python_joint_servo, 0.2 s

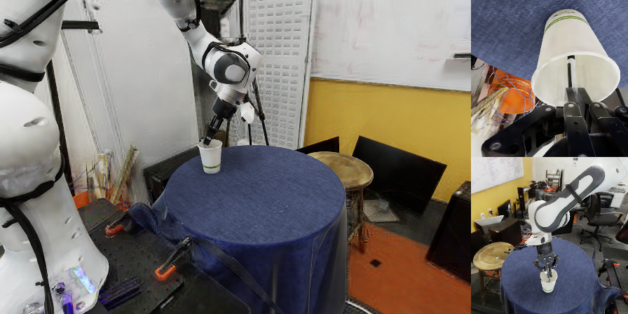R joints 0 28 5 -111 26 120 -136, 541 138 121, -28 40 -87, -84 -54 2, 9. Camera -51 -476 475, 69 57 -45, 62 -78 -3
arm.servo_j([-0.003, 0.495, 0.092, -1.931, 0.447, 2.097, -2.370])
arm.gripper.move(0.009)

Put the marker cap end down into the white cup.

arm.servo_j([0.001, 0.488, 0.092, -1.950, 0.448, 2.138, -2.374])
arm.gripper.move(0.000)
